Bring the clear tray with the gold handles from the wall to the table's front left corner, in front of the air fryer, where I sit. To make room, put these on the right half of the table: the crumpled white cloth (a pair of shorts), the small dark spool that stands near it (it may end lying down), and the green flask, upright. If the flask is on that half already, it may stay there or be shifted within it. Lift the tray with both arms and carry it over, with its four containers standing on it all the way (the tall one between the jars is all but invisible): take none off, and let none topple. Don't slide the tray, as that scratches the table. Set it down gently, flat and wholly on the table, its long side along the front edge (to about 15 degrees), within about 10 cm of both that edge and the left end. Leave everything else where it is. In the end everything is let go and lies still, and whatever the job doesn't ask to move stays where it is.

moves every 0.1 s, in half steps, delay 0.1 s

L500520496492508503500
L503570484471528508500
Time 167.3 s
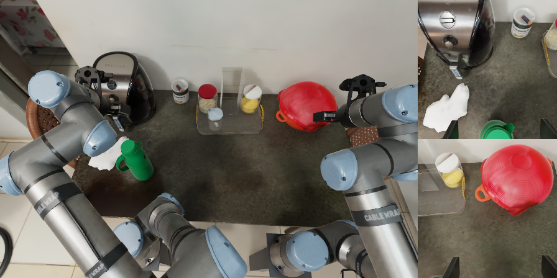C558 R595655368502587550600500496088 L413655374501588548600500499087

L505630465445556517500
L510678445422584523500
L513692433412598525500
L511664435421592521500
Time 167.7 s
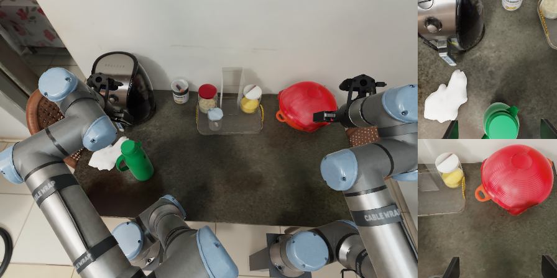C558 R595655368502587550600500496088 L414671370503597525596504474087

L508614451443568515500
L505568467465544509500
L503536482480524506500
L501516490490512503500
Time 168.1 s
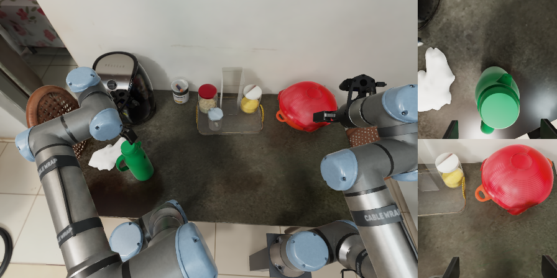C558 R595655368502587550600500496088 L415684365501600503586501449087

L502508496494506500500
L502504498
hold
hold
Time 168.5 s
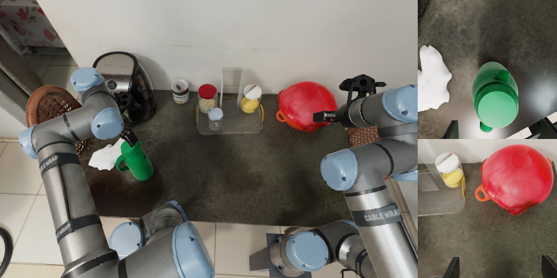C558 R595655368502587550600500496088 L415685364500600500584500446087

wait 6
L500512500
L498524498
L498534498
L500542498
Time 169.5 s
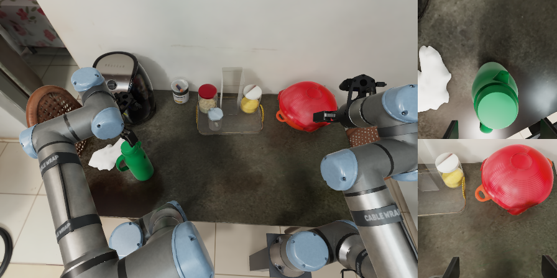C558 R595655368502587550600500496088 L415687364500600500584500446087

L500546498
L500546498
L500546496
L500546496
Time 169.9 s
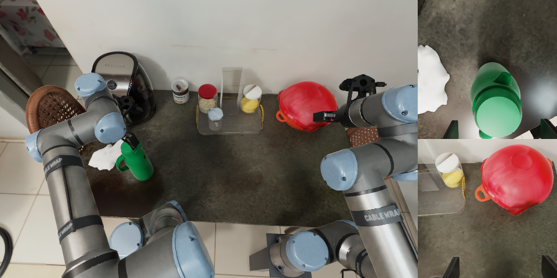C558 R595655368502587550600500496088 L415692364500600500584500446087

L500544496
L500538498
L500532498
L500528498
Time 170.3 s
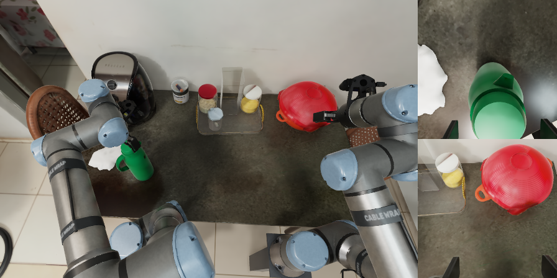C558 R595655368502587550600500496088 L415696364500600500584500446087

L500520498500500500460
L500516498500500500460
L500510498500500500460
L500508498
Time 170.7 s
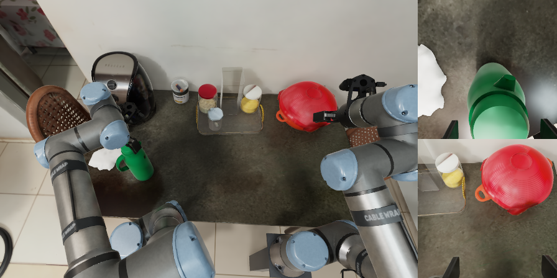C558 R595655368502587550600500496088 L415699364500600500584500446083

L500506500500500500460
L500506500500500500460
L500494500500500500460
L502480498500500500460
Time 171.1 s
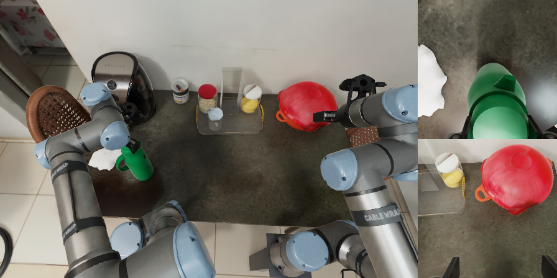C558 R595655368502587550600500496088 L415699364500600501584500446059

L502468498498500500460
L500458498
L500452500
L500464500
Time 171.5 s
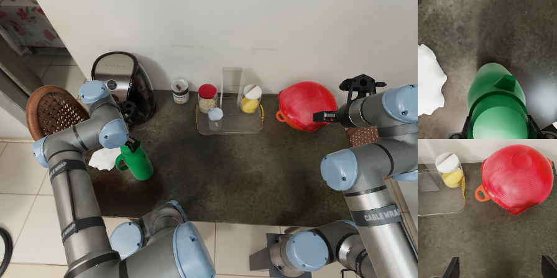C558 R595655368502587550600500496088 L415695363500600500584500447059

L500474500
L500486500
L500492500
L500496500
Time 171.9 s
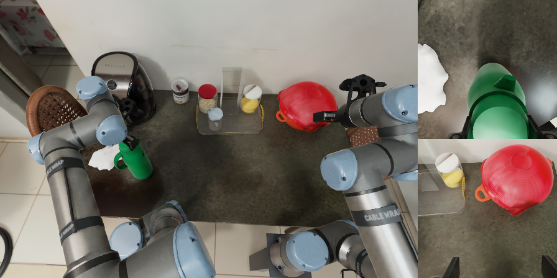C558 R595655368502587550600500496088 L415693363500600500585500447059

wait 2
L502498502
L504496506500498500490
L511494513500496500490
L518492521500492500490
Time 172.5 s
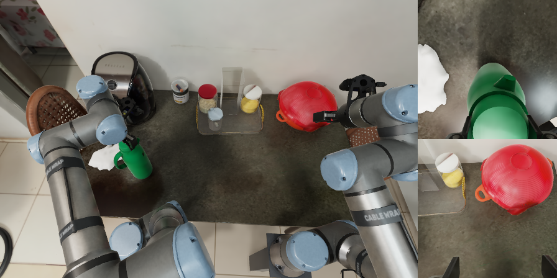C558 R595655368502587550600500496088 L415692364500600500585500447059

L527490530500488500490
L535486539500484500490
L544484549500480500490
L555482558500478500490
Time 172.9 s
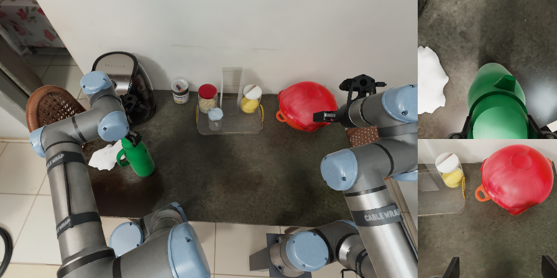C558 R595655368502587550600500496088 L419690368500600500587500451059

L568480565500474500490
L578478570502472500490
L590478575502468500490
L605478578502466500490
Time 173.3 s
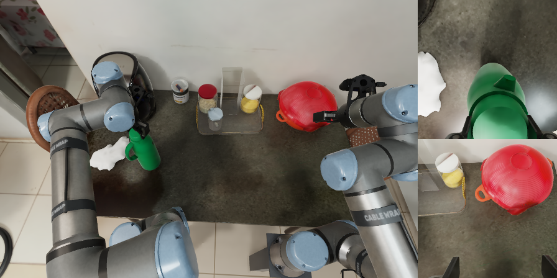C558 R595655368502587550600500496088 L427688375500600500592500461059

L619480579500464500490
L633482579500462498490
L645484578500460498490
L659486575500460498490
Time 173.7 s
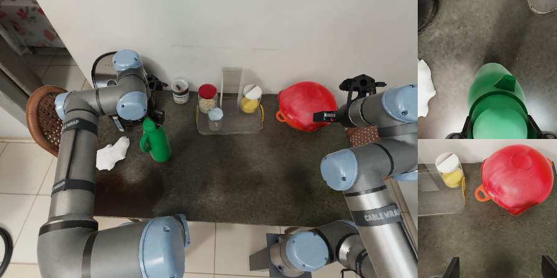C558 R595655368502587550600500496088 L439685384500600500596500473059

L672490570500458500490
L686492563500458500490
L697496554500458500490
L706500543500456500490
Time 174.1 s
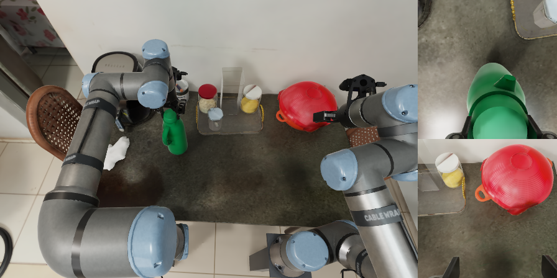C558 R595655368502587549600500496088 L459684392500600500600500490059

L713504533500456500490
L720508520500456500490
L725512508500458500490
L726516493500458500490
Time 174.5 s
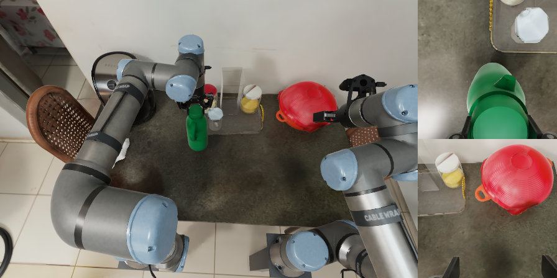C558 R595655368502587549600500496088 L484684397500600500600500509059

L725520481500460500490
L722522470500460500490
L717524458500462500490
L710526449500462500490
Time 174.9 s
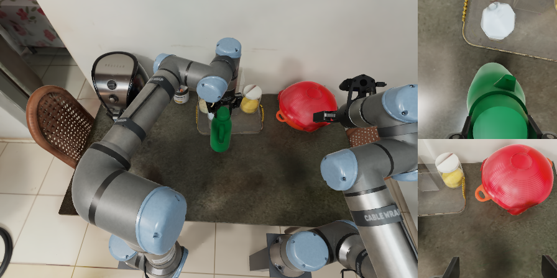C558 R595655368502587549600500496088 L511686395500600500597500525059

L700528441500464500490
L687528434500466500490
L673528432500470500490
L657526431500472500490
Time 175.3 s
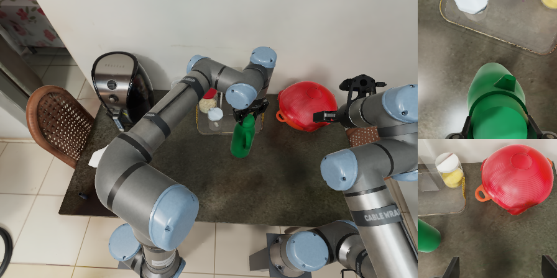C558 R595655368502587549600500496088 L536689389500600500592500540059

L639526432500476500490
L619524438500478500490
L600520446500482500490
L579516455500486500490
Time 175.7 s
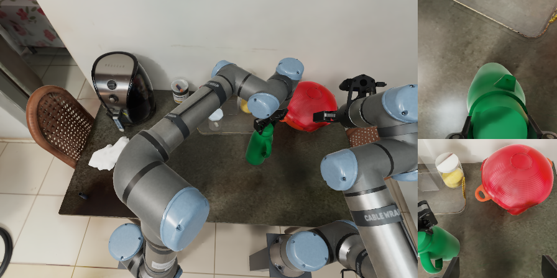C558 R595655368502587549600500496088 L555692380500600500587500550059

L556512467500490500490
L534508479500494500490
L519506488
L510504495
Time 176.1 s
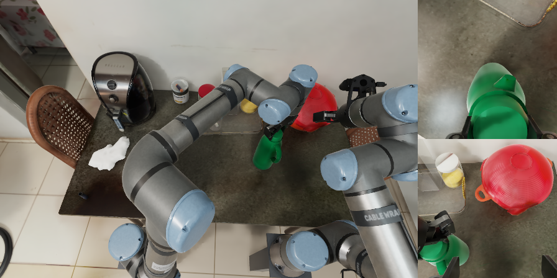C558 R595655368502587549600500496088 L561693376500600500585500553059

L504504500
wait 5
L500512500
L498524500
L498536500
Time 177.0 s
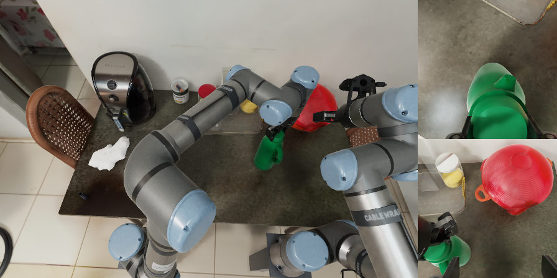C558 R595655368502587549600500496088 L562694376500600500584500554059

L498536498
L498532500
L498526500
L498520500
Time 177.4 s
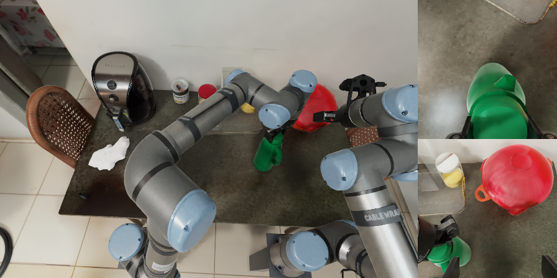C558 R595655368502587549600500496088 L562698376500600500584500554059

L498516500
L498512498500500500529
L498510496498500500529
L498510496498500500529
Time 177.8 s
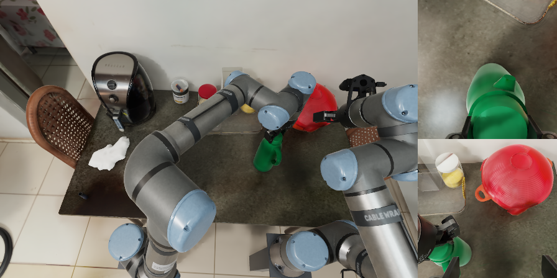C558 R595655368502587549600500496088 L562698376500600501584499554059

L498508496498500500529
L498496496498500502527
L498480500500500500513
L498468500
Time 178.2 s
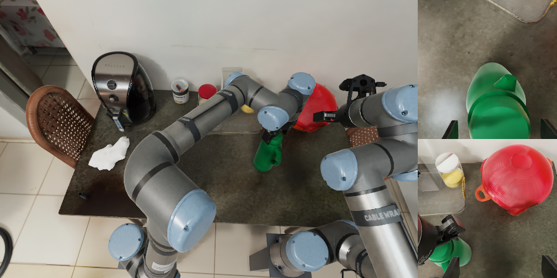C558 R595655368502587549600500496088 L562699376500600500584500554087

L498458500
L498452500
L498448500
L498446500
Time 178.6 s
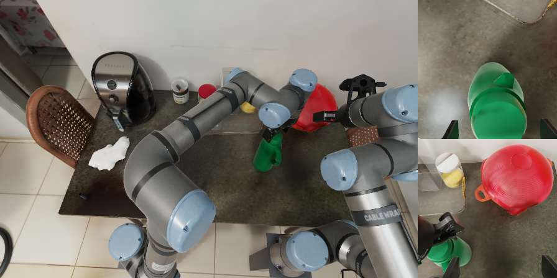C558 R595655368502587549600500496088 L562694376500600500584500554087

L498446500
L498446500
L498448500
L498460498
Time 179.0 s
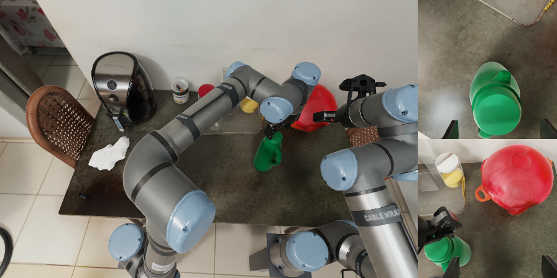C558 R595655368502587549600500496088 L562689376500600500584500554087

L498472498
L498482498
L498488500
L498492500
